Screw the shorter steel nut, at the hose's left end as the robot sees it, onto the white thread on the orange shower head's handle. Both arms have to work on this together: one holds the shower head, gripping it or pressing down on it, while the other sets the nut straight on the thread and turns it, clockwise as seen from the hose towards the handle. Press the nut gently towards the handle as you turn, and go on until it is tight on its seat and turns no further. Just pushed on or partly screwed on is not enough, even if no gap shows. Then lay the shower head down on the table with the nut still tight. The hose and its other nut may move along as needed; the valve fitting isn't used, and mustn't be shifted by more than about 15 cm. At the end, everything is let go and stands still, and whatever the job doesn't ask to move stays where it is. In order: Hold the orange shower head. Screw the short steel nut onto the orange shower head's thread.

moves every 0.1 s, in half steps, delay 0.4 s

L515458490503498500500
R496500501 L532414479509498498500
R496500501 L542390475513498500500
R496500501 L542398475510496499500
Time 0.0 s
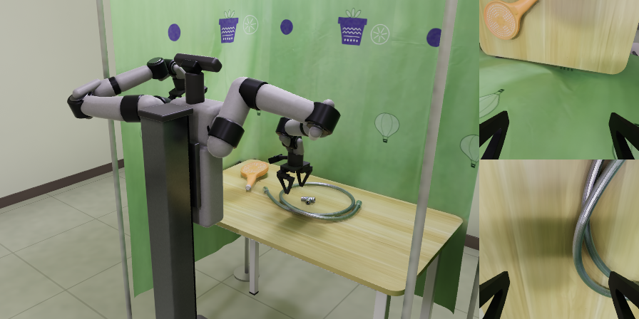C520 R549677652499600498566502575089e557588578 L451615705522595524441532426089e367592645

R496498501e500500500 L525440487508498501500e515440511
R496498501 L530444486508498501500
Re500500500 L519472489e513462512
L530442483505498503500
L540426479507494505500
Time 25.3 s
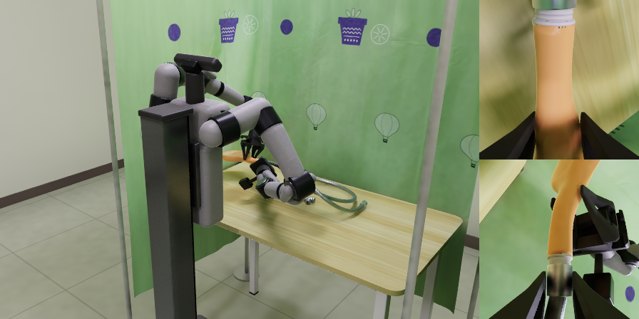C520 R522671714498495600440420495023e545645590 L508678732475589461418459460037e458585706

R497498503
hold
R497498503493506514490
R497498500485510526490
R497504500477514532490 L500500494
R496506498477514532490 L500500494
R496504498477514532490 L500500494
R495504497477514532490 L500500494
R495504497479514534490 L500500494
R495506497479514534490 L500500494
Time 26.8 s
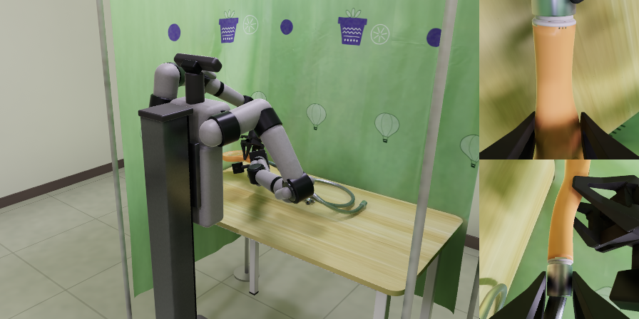C520 R522671715514527595482406529023e544646588 L508678733476589461418460459037e458585706

R496504498479514534490e506494523
R496502498479512531490
R496502498477512532490
R496504498476514533490
R494502500477514532490
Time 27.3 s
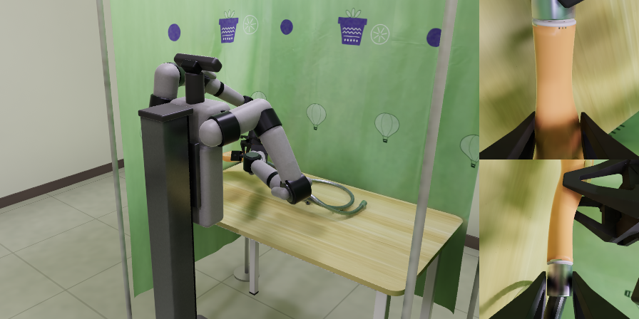C520 R521671715515550585517414548023e542648592 L508678732475589461418459460037e458585706

R494500500480512532490
R496500501480512532490e506494532
R497500500477512532490e507490536
R494496502479512531490
R497498503480514530490
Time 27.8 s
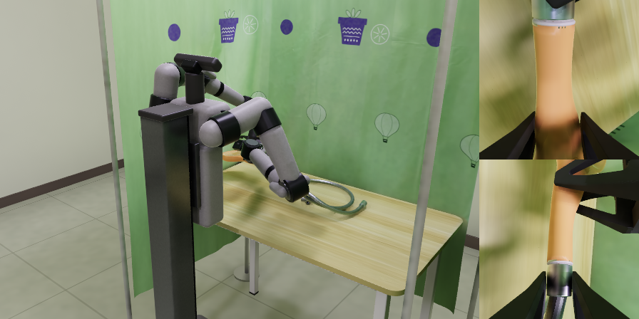C520 R521672715510567574543431557023e541649598 L508678732475589461418459460037e458585706

R494498502480514532490
R497498503480512532490
R495496504480512532490
R495496504483512527490
R495496504485510523490
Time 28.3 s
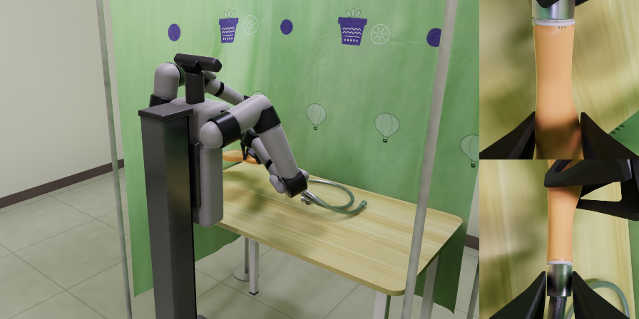C520 R521672714497580560567457560023e541649606 L508678732475589461418459460037e458584706

R495494504487508519490
R497494503489506517490
R497494503493504511490
R497494503
R497496503
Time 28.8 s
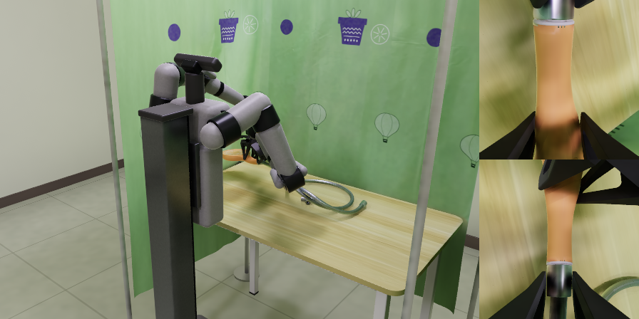C520 R521672714483586547581485557023e541648613 L508678732475589461418459460037e458584706

R497496503
R497496503
R497496503
R497496503
R497496503
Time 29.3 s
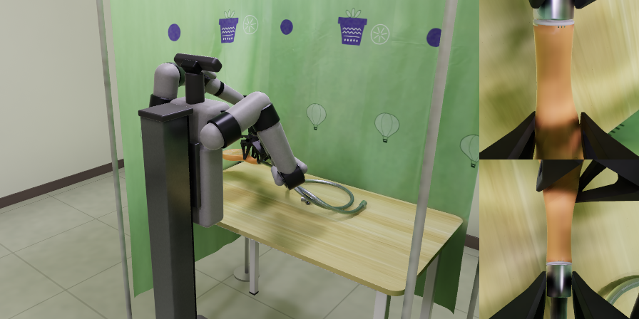C520 R521672714479587544583492555023e541647616 L508678732475589461418459460037e458584706

R499494498501498502520
R502494496501498502520
R503486495502500499518
R496478493 L497504505
R498470494502498496500 L495504507
R505474493502498493500 L497502505
R513478494502498493500 L497502505
R519480495500498494500 L497502505
R520480493500498494500 L497502503
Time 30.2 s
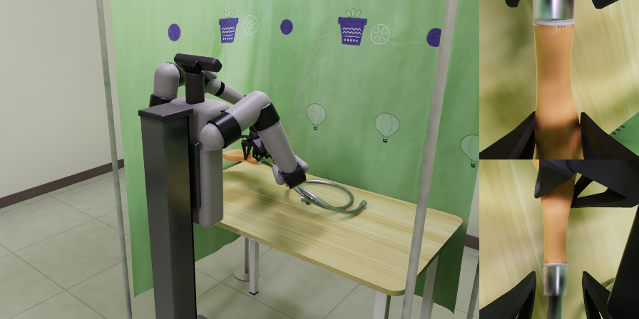C520 R522668714480587546583490555041e543645616 L509678731475589461418459461037e458584706

R525478492502498493500
R522480492502498493500
R525488495 L498502504503500500490
R527492495500500497500 L501506504504502499490
R530492493502500496500 L504508505506502498490e509496492
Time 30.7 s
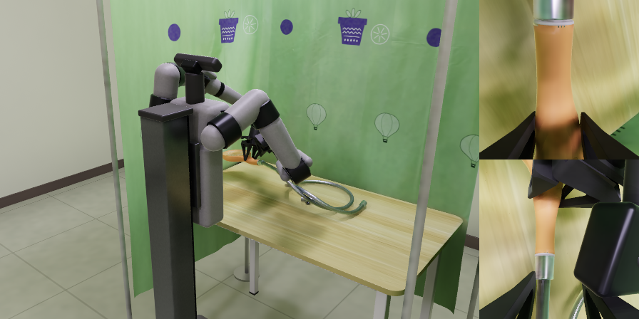C520 R525663714484586547582485556041e546641615 L509678731475588460418459461037e458585706

R526494491500498494500 L503508503e510496494
R528496492 L508506501504502499490
R528498492500498497500 L510504502505500496490
R529496494502498496500 L507506502506502498490
R521502490e511488485 L503506503
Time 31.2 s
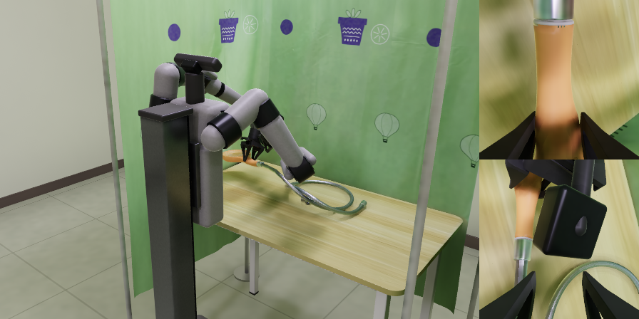C520 R533658714489586550580478555041e549639613 L507681732474589463418459461037e459585706

R522500492499500498500e514486486 L504512502507502499490
R529496494500500494500 L506518500510502497490
R534488497502500493500 L507520499510504497490
R532494494500500494500 L508518501509504498490
R529494494500500494500 L507518502510504497490
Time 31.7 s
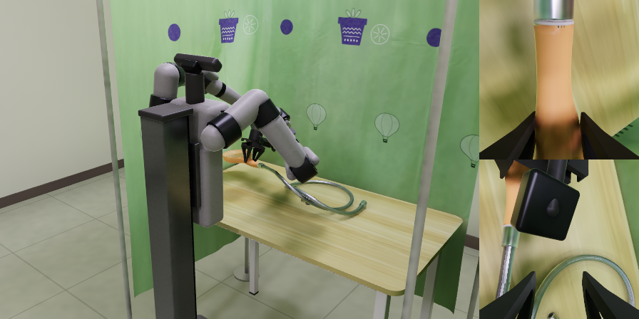C520 R538657713489585551579477556041e550638610 L509681733476591466417463459037e460585705

R528496492 L506522500510504497490
R523498494500498497500 L502520499507504499490
R513502494 L504522502509504498490
R499508493 L506528500512504498490
R498508494 L506532498512504498490
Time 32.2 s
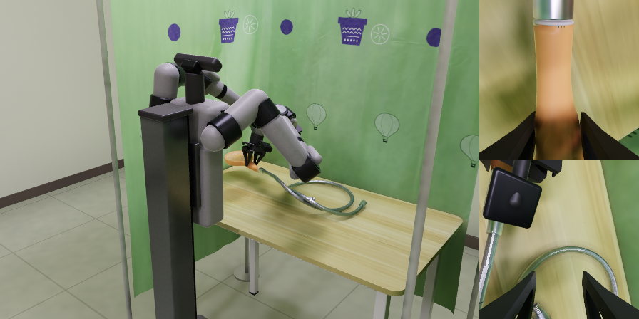C520 R547654713494584553578470555041e552637607 L510687733478594475414469459037e461585705

R498506494 L507528496509504498490
R498506494e506490495 L505526496509504498490
R498506494e506490495 L503524500509504498490
R503502497 L504518499506504498490
L503516497
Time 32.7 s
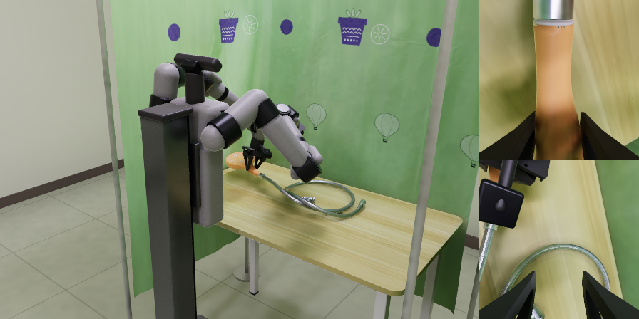C520 R548653713495584554577469556041e552636607 L511691735479596483413474458037e462586704

L502516499
L500518500
L500518500
L500516503503500500490
L501514502
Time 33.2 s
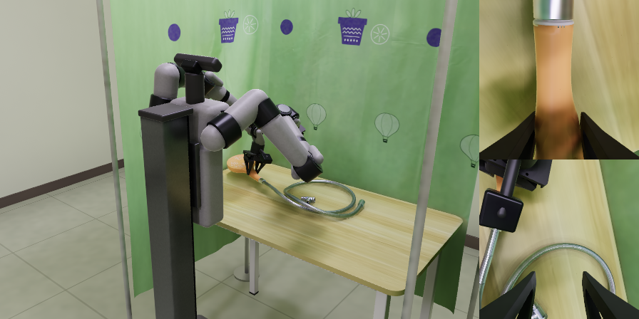C520 R548654712494585553577471556041e553636606 L512696734480597488412477459037e463588704

L503512503
L500512503504500499490
L500512503
L500512503
L500514500
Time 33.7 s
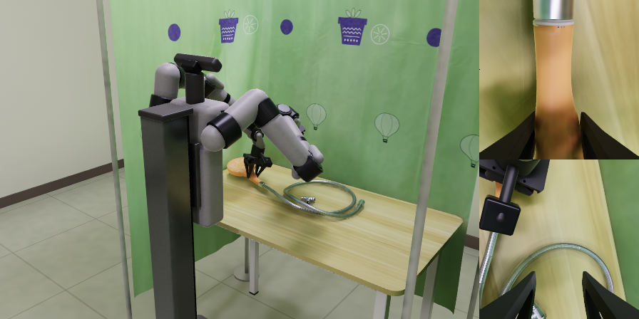C520 R548654712494585553577470556041e553636606 L512699734480597488412477460037e464590704

L501514502
L501514502
L500514503502502499490
Re504490499 L500512503
Re506490498 L500506503
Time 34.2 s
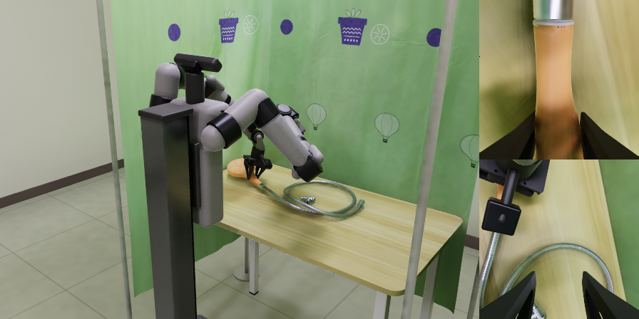C520 R548654712494585553577470556041e553635606 L512701734480597490412477459037e464591704

hold
hold
hold
hold
hold
